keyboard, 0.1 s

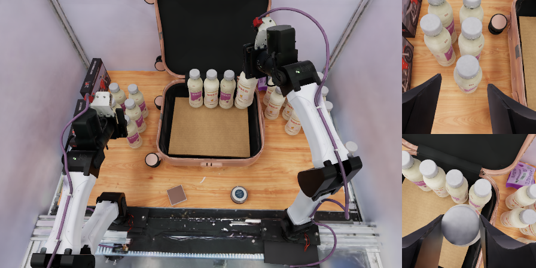R 152 586 607, -28 48 83, 95 0 32, 40. L -302 714 484, 3 39 92, 100 1 -4, 57. Camera 961, -1 86 51, 100 2 0

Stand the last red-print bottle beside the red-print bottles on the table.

R> d26 f5 w1 e3 x15 L> x1
